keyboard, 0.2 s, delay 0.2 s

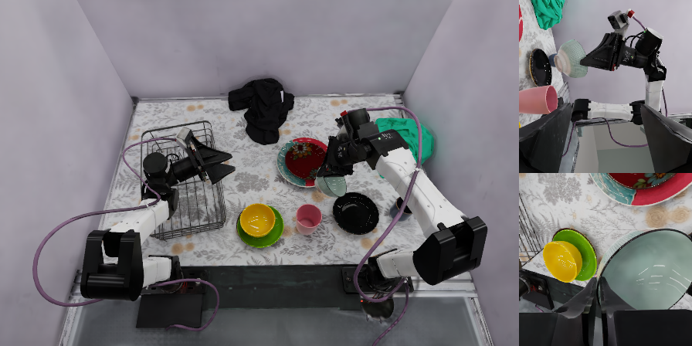R 157 754 446, -42 83 36, 89 46 -3, 4. L -105 698 450, 89 -5 45, -1 -100 -9, 73. Camera 960, -2 86 51, 100 3 0

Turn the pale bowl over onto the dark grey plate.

R> d16 f13 s8 l8 x4 L> a9 r4 w1 q3 x1
